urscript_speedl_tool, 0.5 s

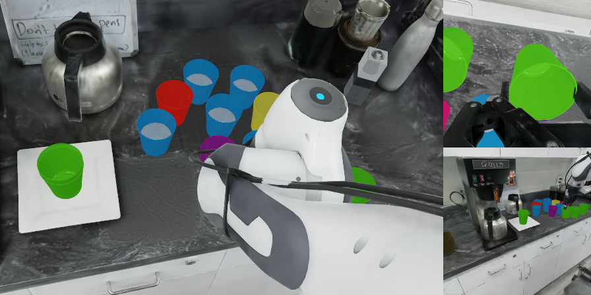R 163 739 375, -4 99 11, -92 0 -38, 73. Camera 854, 13 83 54, 99 -15 0

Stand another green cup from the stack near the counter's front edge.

speedl(in_tool([0.017, -0.014, 0.040, 0.00, 0.00, 0.00]), a=5)
rq_move(158)
